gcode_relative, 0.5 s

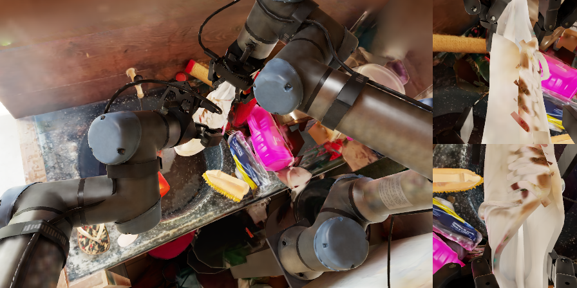R 441 -178 267, 3 15 -99, 81 58 11, 52. L 396 -104 250, 29 -72 -63, -87 -48 15, 88. Camera 101 120 794, 36 -36 -86, -42 -89 20

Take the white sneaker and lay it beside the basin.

T1 G91 G1 X0.0 Y0.0 Z0.0 A0.0 B0.0 C0.0 S11.7
T2 G91 G1 X1.1 Y-3.3 Z-3.3 A0.0 B0.0 C0.0 S83.2
